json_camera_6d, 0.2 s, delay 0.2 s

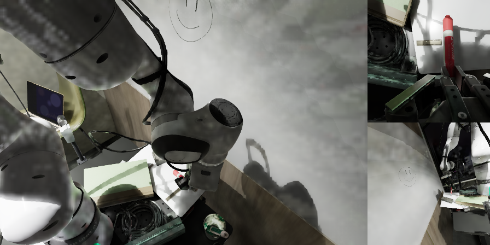R 23 187 692, -17 60 78, 80 -38 47, 16. Camera 757, 0 -72 -70
{"arm": {"position": [0.023, 0.187, 0.692], "rotation": [-0.583, -0.698, 0.416, 0.795, -0.385, 0.468], "gripper": 0.016}}

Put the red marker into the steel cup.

{"arm": {"position": [0.074, 0.181, 0.661], "rotation": [-0.633, -0.408, 0.658, 0.773, -0.357, 0.524], "gripper": 0.000}}
